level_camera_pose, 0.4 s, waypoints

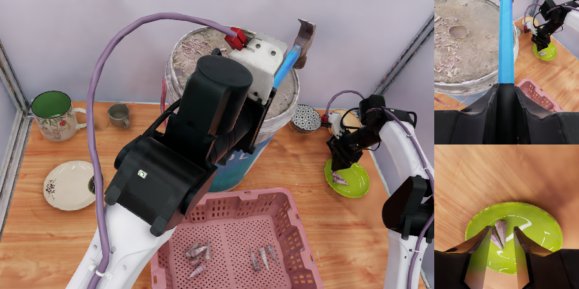R 509 817 549, -29 94 17, 63 6 77, 29. L 120 394 344, 54 28 79, 84 -8 -54, 21. Camera 867, 13 81 57, 99 -16 0
R627704387471594517563506577029 L530598336554528579584492446021

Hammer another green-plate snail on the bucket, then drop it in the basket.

R627703386471594516563506578027 L530598336554528579584492446000
